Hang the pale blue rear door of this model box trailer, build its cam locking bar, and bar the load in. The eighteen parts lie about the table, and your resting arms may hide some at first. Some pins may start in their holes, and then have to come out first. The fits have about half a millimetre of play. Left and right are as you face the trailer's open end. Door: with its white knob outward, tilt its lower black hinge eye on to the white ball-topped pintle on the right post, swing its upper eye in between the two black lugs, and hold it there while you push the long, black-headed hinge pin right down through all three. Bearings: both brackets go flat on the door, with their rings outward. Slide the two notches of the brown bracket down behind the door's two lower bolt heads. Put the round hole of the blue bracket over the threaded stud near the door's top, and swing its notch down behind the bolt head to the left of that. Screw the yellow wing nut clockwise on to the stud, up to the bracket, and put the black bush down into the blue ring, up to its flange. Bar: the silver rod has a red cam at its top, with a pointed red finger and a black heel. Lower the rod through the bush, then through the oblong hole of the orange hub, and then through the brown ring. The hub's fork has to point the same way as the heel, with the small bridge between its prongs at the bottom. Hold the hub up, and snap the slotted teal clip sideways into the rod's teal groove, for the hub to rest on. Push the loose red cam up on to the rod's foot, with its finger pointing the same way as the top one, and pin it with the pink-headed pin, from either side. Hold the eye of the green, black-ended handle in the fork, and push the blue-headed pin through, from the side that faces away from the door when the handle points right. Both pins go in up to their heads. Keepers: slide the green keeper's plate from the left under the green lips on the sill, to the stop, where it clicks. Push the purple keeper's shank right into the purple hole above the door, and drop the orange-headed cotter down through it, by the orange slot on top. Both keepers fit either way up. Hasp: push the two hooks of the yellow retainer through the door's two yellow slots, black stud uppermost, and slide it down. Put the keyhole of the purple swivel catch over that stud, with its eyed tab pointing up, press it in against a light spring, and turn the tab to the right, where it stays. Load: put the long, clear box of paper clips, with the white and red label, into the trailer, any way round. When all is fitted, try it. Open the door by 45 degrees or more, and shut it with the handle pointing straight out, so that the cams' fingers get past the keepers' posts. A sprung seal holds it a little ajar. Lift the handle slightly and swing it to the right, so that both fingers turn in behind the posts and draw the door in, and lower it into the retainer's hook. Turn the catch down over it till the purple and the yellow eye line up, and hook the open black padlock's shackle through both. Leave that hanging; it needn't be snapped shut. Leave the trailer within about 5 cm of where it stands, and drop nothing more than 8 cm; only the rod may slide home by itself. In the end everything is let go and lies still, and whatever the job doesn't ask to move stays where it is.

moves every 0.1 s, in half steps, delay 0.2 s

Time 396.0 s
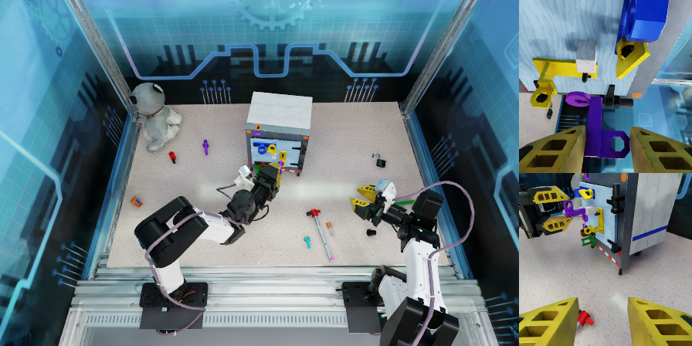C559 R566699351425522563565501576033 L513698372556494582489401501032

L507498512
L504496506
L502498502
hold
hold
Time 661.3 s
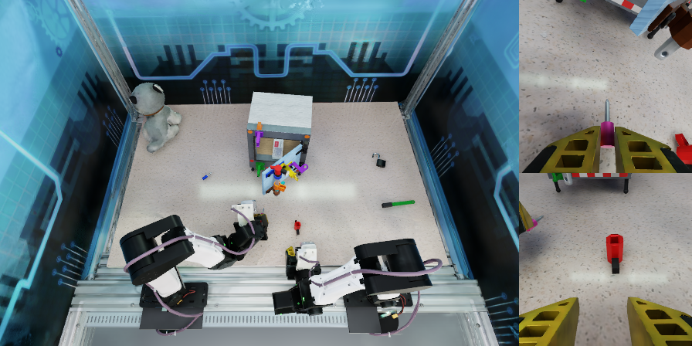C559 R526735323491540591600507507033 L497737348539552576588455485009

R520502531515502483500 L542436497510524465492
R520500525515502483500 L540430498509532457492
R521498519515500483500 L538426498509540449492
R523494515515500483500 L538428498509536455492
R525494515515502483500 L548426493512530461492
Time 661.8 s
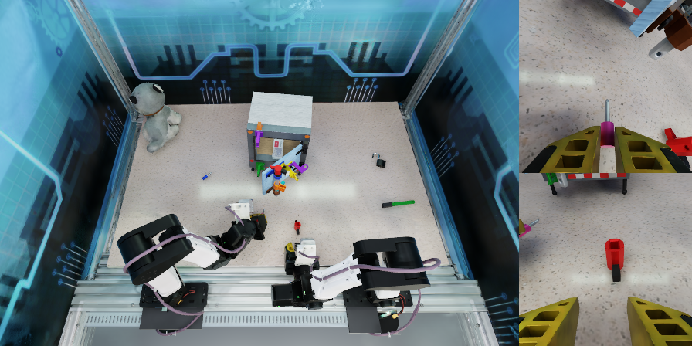C559 R526736326492540591600507506033 L497736348548549573583447481009

R525492515515502483500 L554428491514526469492
R525492515515502483500 L544434493513520475492
R525492513513502485500 L538442494513518477492
R521494511509502487500 L536444496513516479492
R512496505506502492500 L530446498511514481492
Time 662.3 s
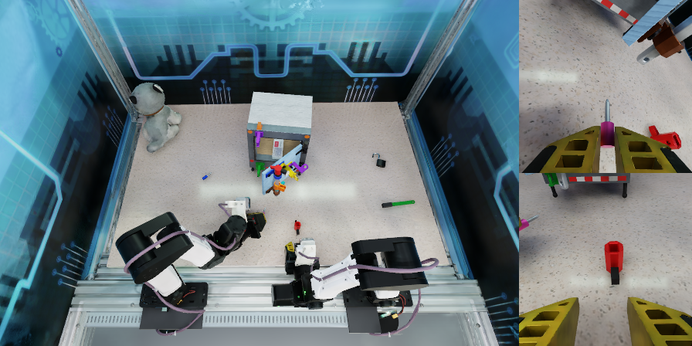C559 R527736327492537592600505506033 L498734348558544569576439475009

R508498504504502492500 L522456499509510485492
R506500500 L516466501507506490492
L508482504504502494492
R496498498 L504494504
R492498498498500506500 L502498504
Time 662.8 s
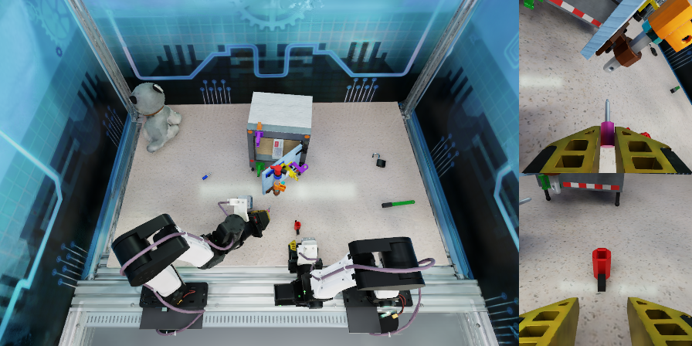C559 R530736328496534594600497506033 L502728348565536567569435468009

R490498499498500506500 L500498504
R492498498498500506500 L500498504
R490498499498500506500 L500498504
R492498498498500506500
R492498498498500506500
R494500498
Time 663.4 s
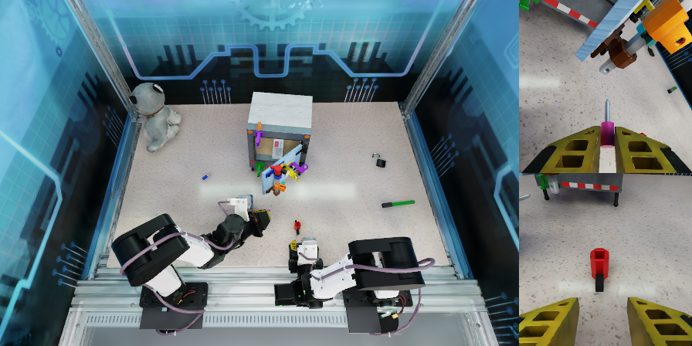C559 R530736328496534594600497505033 L503727348566535566568435467009

R494500498
R496500498
hold
hold
hold
hold
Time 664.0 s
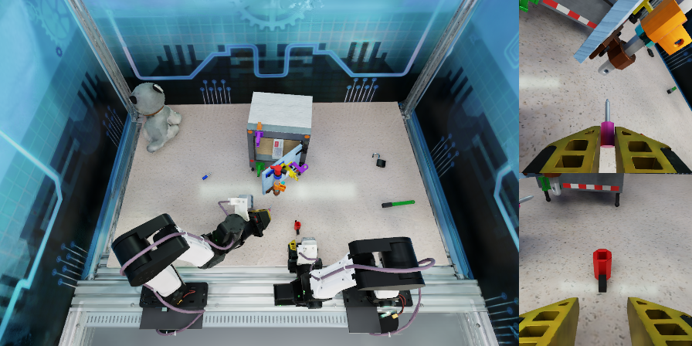C559 R529736328496534594600499505033 L503727348566535566568434467009

hold
R499512514
R498522528
R502530534
R504532532500496494500
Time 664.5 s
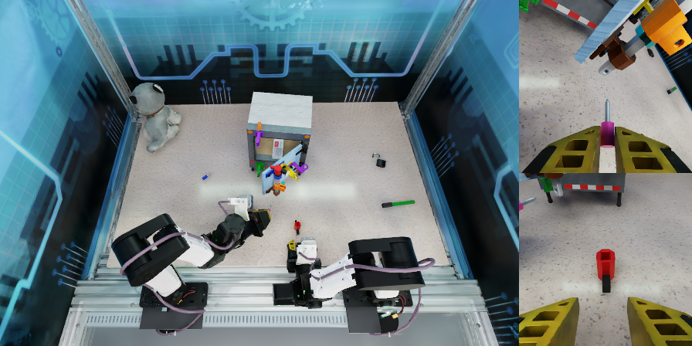C559 R528736329495534594600502505033 L503727348566535566568434467009

R499530524498494492500
R499528520497494490500
R499526518497494490500
R503524512497494490500
R507524512497494490500
